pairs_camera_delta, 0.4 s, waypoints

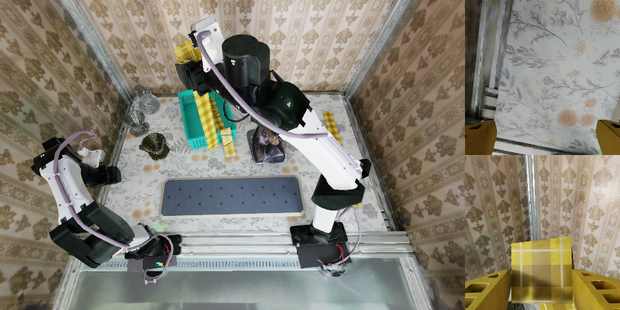R -93 -215 481, -67 -60 44, 74 -60 31, 44. L -447 95 760, -2 33 94, 97 -23 9, 70. Camera 852, -3 -50 -87

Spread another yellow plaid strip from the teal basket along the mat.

R: position x=+2 y=+0 z=-1 rotation rx=-0.1 ry=+0.2 rz=+0.2 grip=-3 | L: rotation rx=+0.1 ry=+0.1 rz=+0.0 grip=+1
